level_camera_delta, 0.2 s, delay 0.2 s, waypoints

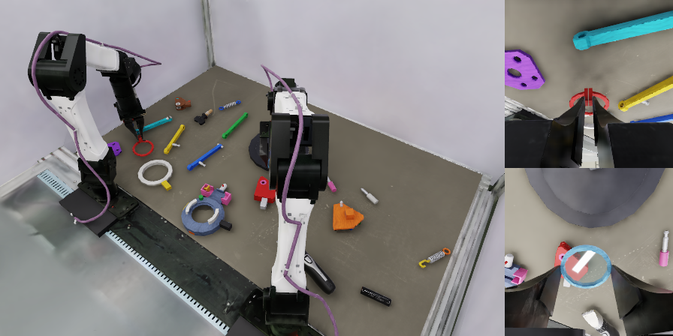R 75 683 670, -2 94 33, 100 2 0, 69. L -381 728 837, 0 100 2, 91 0 42, 10. Camera 776, 0 73 68, 100 1 0

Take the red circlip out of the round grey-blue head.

R478487519502505496459 L500514500499501499490
